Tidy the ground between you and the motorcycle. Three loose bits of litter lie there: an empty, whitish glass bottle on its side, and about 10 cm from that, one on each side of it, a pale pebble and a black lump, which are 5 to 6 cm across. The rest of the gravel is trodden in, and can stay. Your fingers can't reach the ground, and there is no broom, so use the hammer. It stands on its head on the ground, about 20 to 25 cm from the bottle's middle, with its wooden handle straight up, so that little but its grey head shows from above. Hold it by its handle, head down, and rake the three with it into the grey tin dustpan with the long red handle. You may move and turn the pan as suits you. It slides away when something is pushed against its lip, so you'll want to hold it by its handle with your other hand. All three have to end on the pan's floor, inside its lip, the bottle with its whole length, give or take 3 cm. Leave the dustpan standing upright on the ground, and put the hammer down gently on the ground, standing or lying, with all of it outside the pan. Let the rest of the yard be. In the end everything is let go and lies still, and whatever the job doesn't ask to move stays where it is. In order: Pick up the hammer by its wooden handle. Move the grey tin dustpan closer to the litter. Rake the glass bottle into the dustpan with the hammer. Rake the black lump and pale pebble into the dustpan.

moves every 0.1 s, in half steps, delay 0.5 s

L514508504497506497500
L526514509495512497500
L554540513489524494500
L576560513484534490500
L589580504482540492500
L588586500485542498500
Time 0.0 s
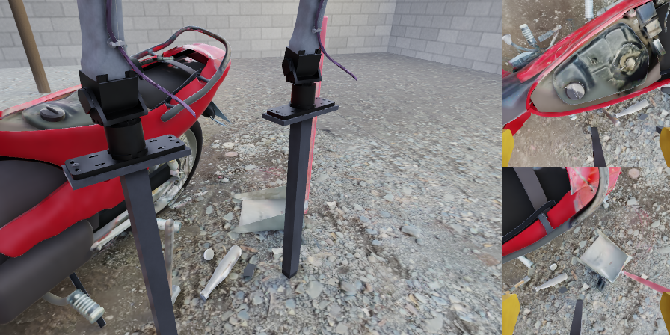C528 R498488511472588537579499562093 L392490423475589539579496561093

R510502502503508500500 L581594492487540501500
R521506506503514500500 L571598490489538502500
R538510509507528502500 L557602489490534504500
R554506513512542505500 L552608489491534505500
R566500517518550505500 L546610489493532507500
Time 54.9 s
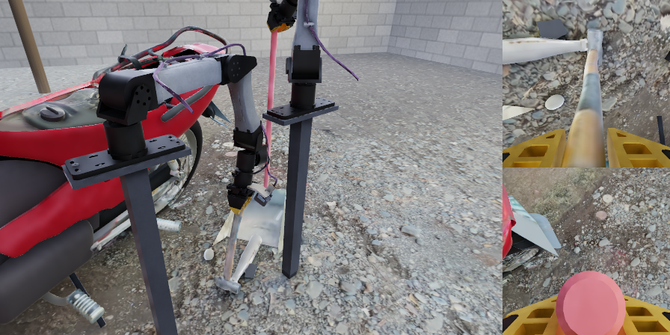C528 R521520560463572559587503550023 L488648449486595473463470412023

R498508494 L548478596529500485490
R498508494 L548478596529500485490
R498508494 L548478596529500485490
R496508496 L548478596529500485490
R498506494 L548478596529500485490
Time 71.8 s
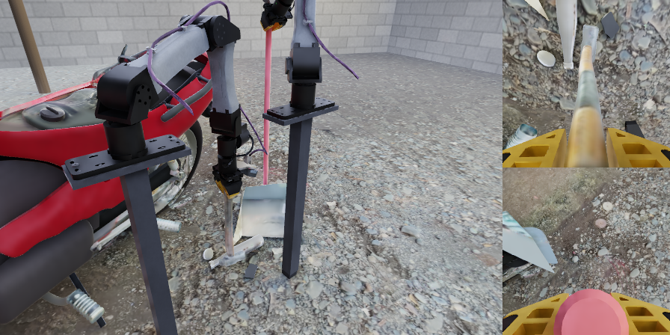C528 R515520575464572560586502550023 L485634457504600496559495420022

R516514475493526498490 L539524508483498505490
R517514474495520497490 L544516520489498502490
R517514471496518498490 L552506532493498498490
R523514466497516500490 L545498530
R528512462497514500490 L534492523
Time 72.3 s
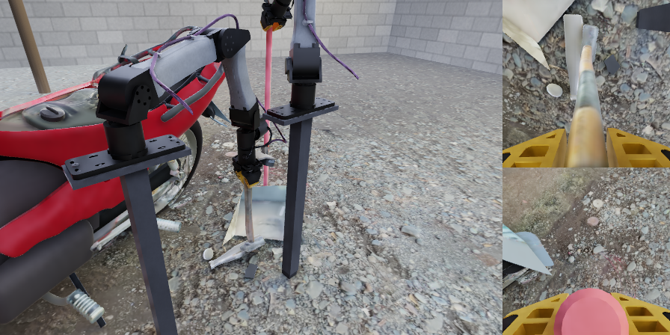C528 R516520573471572563592503539023 L497636467505600496560494420022

R532512464496512501490 L523490514
R535512464497512503490 L515494505
R532512467496510501490 L513496502
R530510468496510501490 L511496504
R526510475496508501490 L512498505
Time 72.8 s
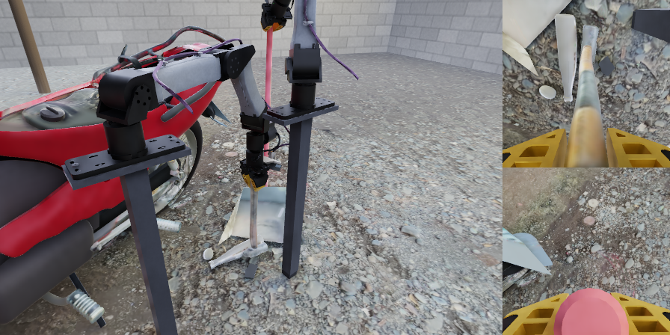C528 R517520570473571565593502536023 L502639470503600492560491421022

R520508477497508500490 L511500504
R517508480497506500490 L510500502
R514506482497506500490 L507500502
R514506485496506498490 L506500500
R514508485496506498490
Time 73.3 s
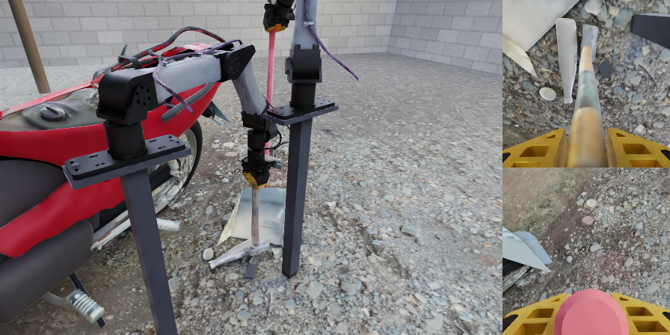C528 R519521566473570566594503535023 L503638470503599490561491421022

R513506488496506498490
R512506489496506498490
R509506492
R506504495
R504504496
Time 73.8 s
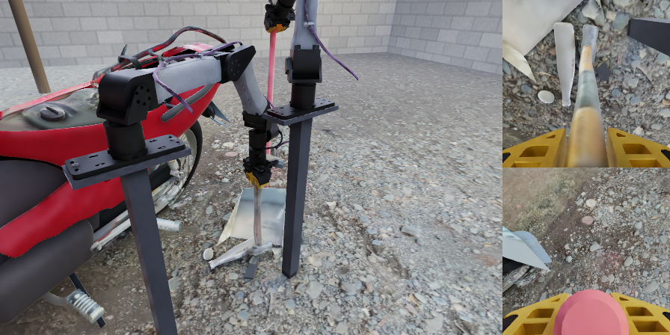C528 R520521565473570566594503534023 L504638471505599490561490421022

R504504496
R503504497
R503504497
R503504497
R503504497
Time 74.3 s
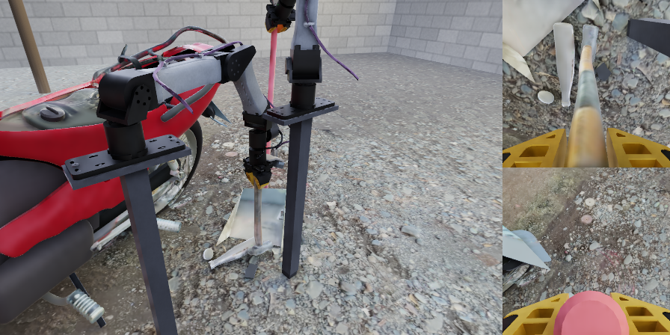C528 R520521564474570566594504533023 L504638471505599490561490421022

R503504497
R503504497
R503504497
R502504496
R500504497
R500504497
R499504499
R499504499
R500502500500498500514 L500510506
R501500501 L502520509
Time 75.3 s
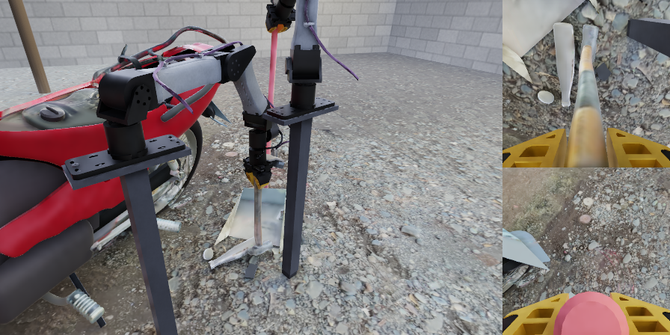C528 R521521564475571566595504532023 L504638471505599490561490421022

R501500501500500500509 L505530514501500501490
R498490513507498502500 L506532516
R495482518511498504504 L506528516503500503490
R493480519514496504506 L505524514
R492478521514496504500 L501512510
R492478521514496504500 L497502505
R492478521514496504500 L497502503
R494480521514496504500 L497502503
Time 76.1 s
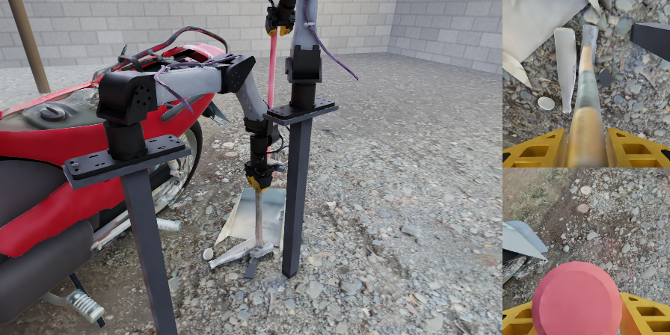C528 R522524562478575562595504530035 L506644473505599491561490421022

R493480519514496504500 L497502503
R495484515511496504500 L497502503
R495490510505496503500 L497502503
R496496504 L497502503
L497502503
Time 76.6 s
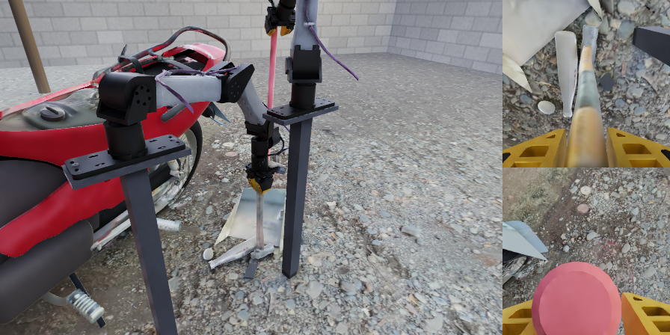C528 R522523562478574564595503530039 L506645474505599491561490421022

L496502501
L494502502
L494502502
L496502501
R497502500500500500488 L496502501
